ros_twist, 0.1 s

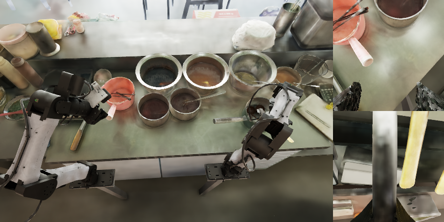R 99 -523 171, -47 -22 -86, 18 -97 14, 12. L 200 222 305, 37 -32 -87, -75 -65 -8, 56. Camera -193 -22 959, 50 -3 -87, -6 -100 0

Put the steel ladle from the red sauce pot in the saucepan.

right_twist: {linear: {x: 0.000, y: 0.000, z: 0.000}, angular: {x: 0.00, y: 0.00, z: 0.00}}
right_gripper: {position: 0.000}
left_twist: {linear: {x: 0.000, y: 0.000, z: 0.000}, angular: {x: 0.00, y: 0.00, z: 0.00}}
left_gripper: {position: 0.056}
